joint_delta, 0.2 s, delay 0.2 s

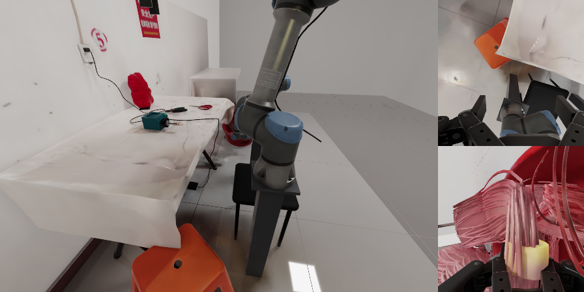R joints -147 -213 -50 55 59 -255, 121 -1104 252, -2 -92 -40, 3 40 -92, 31. L joints -51 -73 -79 -117 90 20, 334 512 1215, 0 0 -100, 31 -95 0, 86. Camera 121 932 1159, 14 -84 -52, -99 -16 0

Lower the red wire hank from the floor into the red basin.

R504491500501498502469 L500500500500500500501
